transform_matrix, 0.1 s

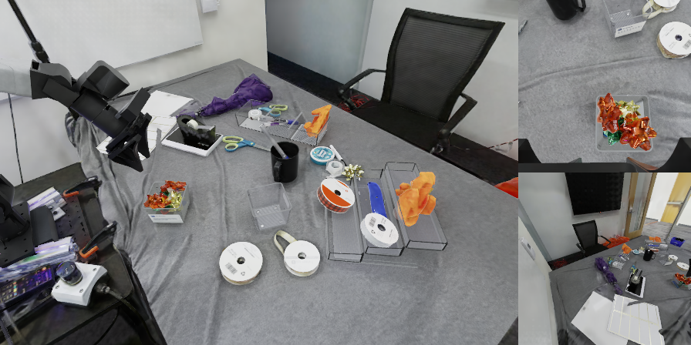R 332 -75 164, 45 -34 -82, -62 -79 -2, 50. Camera 269 -727 623, 40 63 -67, 81 -58 -6
matrix: 0.641 -0.618 0.455 0.332 -0.518 -0.786 -0.338 -0.075 0.566 -0.019 -0.824 0.164; gripper: 0.050

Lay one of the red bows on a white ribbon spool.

matrix: 0.634 -0.664 0.397 0.325 -0.561 -0.748 -0.356 -0.083 0.533 0.003 -0.846 0.145
